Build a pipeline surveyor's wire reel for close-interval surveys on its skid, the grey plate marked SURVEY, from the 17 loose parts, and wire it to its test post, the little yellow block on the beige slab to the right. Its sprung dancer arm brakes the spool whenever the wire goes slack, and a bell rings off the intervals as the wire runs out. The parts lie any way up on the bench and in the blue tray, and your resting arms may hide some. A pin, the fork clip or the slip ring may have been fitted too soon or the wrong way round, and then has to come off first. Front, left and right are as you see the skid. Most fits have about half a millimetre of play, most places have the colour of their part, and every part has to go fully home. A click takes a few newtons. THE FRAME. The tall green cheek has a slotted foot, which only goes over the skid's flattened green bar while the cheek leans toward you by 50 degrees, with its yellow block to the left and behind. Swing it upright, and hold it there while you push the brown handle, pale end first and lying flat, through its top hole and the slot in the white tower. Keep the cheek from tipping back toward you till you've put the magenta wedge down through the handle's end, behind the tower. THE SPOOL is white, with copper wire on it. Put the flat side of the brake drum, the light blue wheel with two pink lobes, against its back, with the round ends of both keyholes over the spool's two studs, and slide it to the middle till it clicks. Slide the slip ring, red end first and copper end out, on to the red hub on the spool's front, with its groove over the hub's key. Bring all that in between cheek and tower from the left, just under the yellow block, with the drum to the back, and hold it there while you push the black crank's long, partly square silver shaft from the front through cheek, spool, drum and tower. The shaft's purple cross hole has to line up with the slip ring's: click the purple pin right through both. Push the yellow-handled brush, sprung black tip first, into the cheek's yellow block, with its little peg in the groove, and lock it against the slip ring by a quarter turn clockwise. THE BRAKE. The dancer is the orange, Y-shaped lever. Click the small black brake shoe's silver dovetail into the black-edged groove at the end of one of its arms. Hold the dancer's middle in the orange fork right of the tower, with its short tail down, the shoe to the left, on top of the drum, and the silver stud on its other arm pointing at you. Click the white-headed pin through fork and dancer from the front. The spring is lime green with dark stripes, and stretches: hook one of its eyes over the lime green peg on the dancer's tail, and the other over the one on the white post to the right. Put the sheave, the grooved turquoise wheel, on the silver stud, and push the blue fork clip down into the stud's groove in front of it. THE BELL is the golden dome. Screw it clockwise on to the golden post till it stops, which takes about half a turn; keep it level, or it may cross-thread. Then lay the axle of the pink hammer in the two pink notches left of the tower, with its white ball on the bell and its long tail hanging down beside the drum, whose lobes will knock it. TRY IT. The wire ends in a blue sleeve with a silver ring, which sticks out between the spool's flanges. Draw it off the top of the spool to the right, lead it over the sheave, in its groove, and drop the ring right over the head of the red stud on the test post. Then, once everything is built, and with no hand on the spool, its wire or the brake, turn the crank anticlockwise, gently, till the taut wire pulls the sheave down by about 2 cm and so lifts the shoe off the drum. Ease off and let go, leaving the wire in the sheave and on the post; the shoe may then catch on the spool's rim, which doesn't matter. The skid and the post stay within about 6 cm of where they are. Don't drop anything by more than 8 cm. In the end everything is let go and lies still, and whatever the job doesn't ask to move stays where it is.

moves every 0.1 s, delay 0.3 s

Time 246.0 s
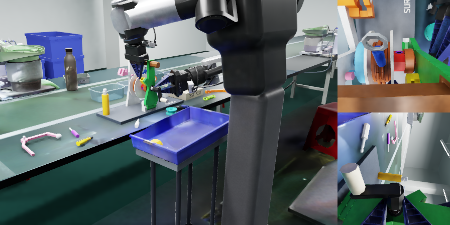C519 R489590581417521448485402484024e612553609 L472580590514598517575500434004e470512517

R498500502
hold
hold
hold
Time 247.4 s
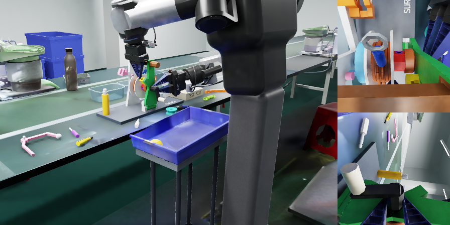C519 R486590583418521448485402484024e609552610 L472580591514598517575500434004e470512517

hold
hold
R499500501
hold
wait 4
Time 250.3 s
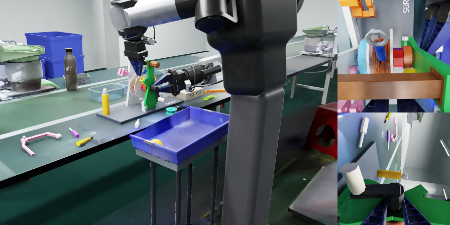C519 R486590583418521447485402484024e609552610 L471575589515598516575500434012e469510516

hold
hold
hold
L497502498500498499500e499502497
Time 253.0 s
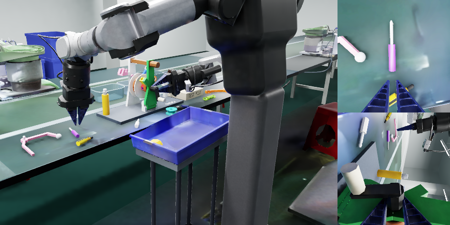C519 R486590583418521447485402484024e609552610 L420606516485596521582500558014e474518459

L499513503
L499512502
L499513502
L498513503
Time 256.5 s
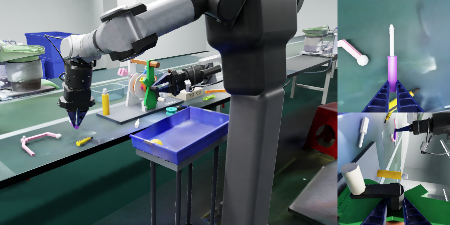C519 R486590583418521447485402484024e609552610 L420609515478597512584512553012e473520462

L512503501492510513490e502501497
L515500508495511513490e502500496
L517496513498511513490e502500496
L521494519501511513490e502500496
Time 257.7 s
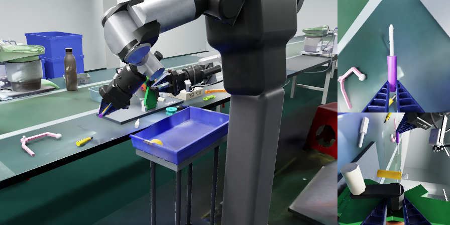C519 R486590583418521447485402484024e609552610 L440601532437573528578557526012e475520457

L521489511507504500490e501499498
L512494507504502500490e501500499
L505499502e500500500
L502500501
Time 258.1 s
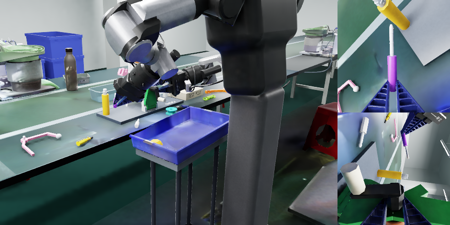C519 R486590583418521447485402484024e609552610 L453593540438565545578555529012e476519456

hold
hold
hold
L499501501500501501490e500501501
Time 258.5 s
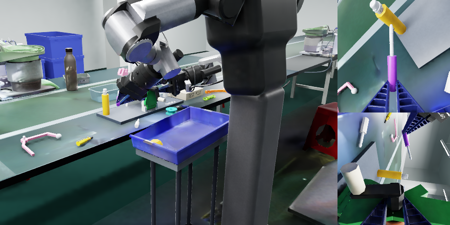C519 R486590583418521447485402484024e609552610 L454593541438565545579554529012e476520457

L494507500499500504490e499506506
L488514499498499509490e498512513
L485517501497500513490e497517519
L485517505497503517490e497519524
L488513511498506520490e497519529
L493507517498510523490e497518532
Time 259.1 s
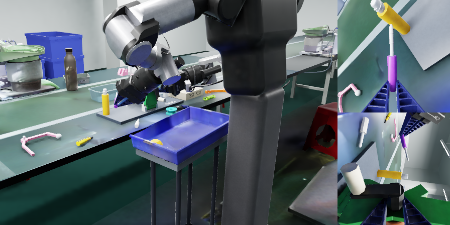C519 R486590583418521447485402484024e609552610 L450597541431557544571564528012e475524461

L499499525500514524490e498515534
L506492531502517524490e498512534
L512487533504519523490e499509532
L516486530505519520490e499506528
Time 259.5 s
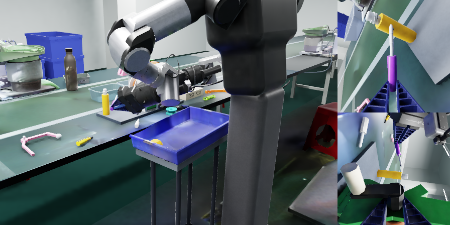C519 R486590583418521447485402484024e609552610 L447599549423533555551584520012e475531473

L515488523503515515490e499503521
L510493514502509509490e500501513
L503497505501504504490e500500505
hold
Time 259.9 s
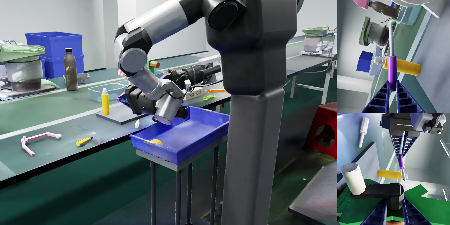C519 R486590583418521447485402484024e609552610 L454593562434508575530594516012e474534484

hold
hold
hold
L502500505500501500490e502503499
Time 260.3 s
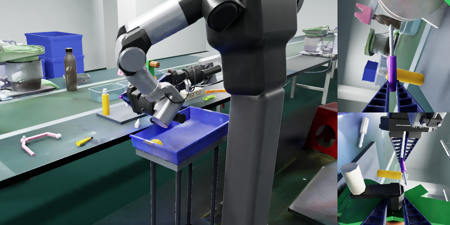C519 R486590583418521447485402484024e609552610 L454592563436505577527595516012e475536486

L508501515502503502490e508511496
L512501522504505505490e516521493
L511504522503505508490e522526490
L504507516501502510490e525526488
L500509507499500508490e523522489
L497508501498499505490e515512491
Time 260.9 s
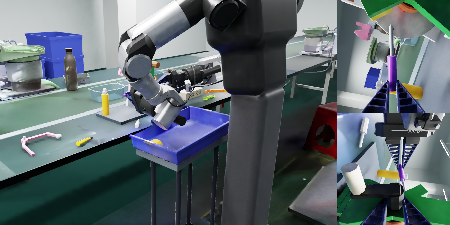C519 R486590583418521447485402484024e609552610 L459592572443498582522596518012e479541484

L497504499499499503490e506505496
hold
hold
hold
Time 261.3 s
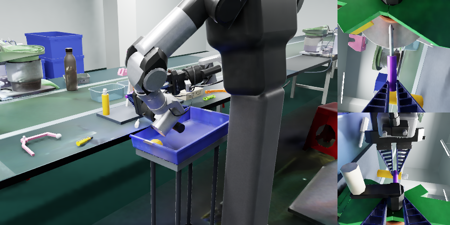C519 R486590583418521447485402484024e609552610 L459595574443494582513598517012e486547481

hold
L501500501
L502499502
L502499502500499502490
L502499502
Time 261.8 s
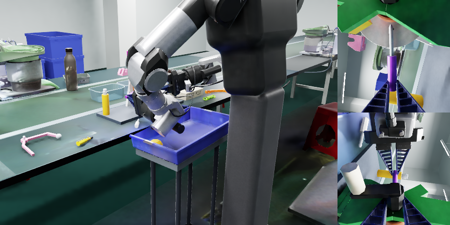C519 R486590583418521447485402484024e609552610 L460595574443494582513598517012e486548481

L502500502501500501490
L501500502
L502500502
L502499503
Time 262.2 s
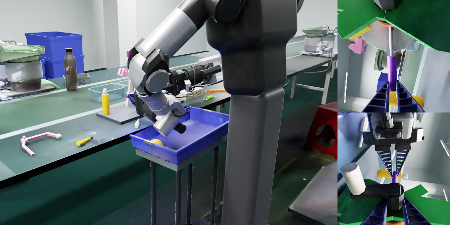C519 R486590583418521447485402484024e609552610 L460594575443492582511598517012e487549482

L503499503
L502499503
L502499503
L502499503
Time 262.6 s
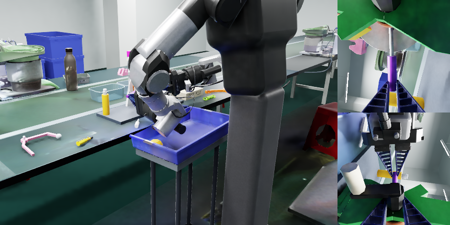C519 R486590583418521447485402484024e609552610 L461595575443492581511598517012e488549482

L502499503
L502499503
L502499502
hold
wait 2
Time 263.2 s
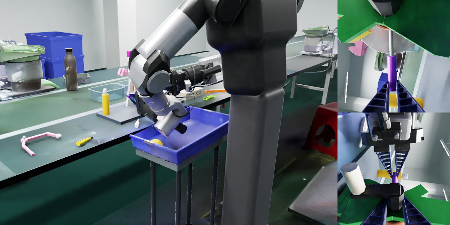C519 R486590583418521447485402484024e609552610 L461595576443492582511598517012e488549482

L500499501
L501499502
L502499502
L502499503
L502499503
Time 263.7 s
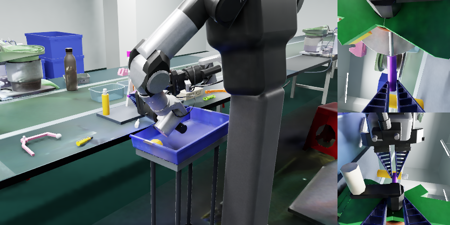C519 R486590583418521447485402484024e609552610 L461594576443492582511598517012e488549483

L502500503
L503500503
L502499503
L502500502
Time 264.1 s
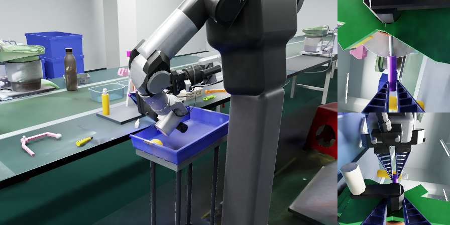C519 R486590583418521447485402484024e609552610 L462594577443492582511598517012e488550483

L502500502
hold
hold
hold
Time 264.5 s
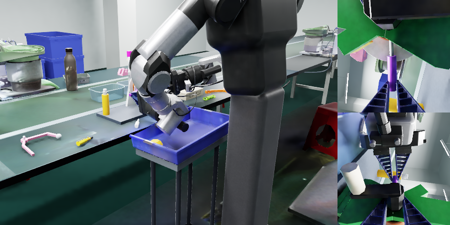C519 R486590583418521447485402484024e609552610 L463594578443492582511598517012e488550484

hold
L502500502
L503499504
L504499504
L503499503
L503499503
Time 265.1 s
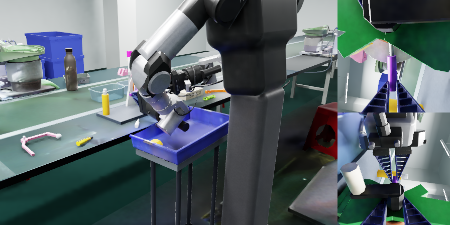C519 R486590583418521447485402484024e609552610 L464593579443492582511598518012e489550484

L503499503
L503499503
L503499503
L503499503
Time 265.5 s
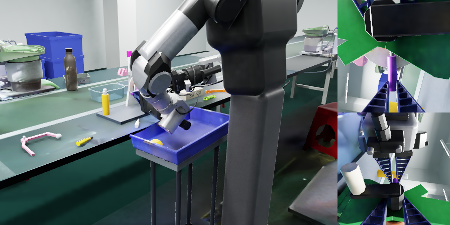C519 R486590583418521447485402484024e609552610 L465593580443492582511598517012e489550485

L503500503
L503500503
L502499502
L502499502
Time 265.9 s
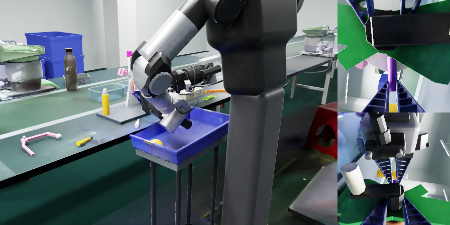C519 R486590583418521447485402484024e609552610 L466593581443492582511598518012e489551485

L502500502
L503500503
L503499503
L502499502
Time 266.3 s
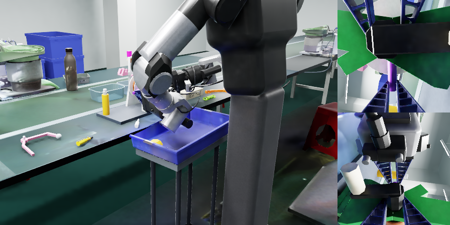C519 R486590583418521447485402484024e609552610 L467593582443492582511598518012e490551486

hold
hold
hold
hold
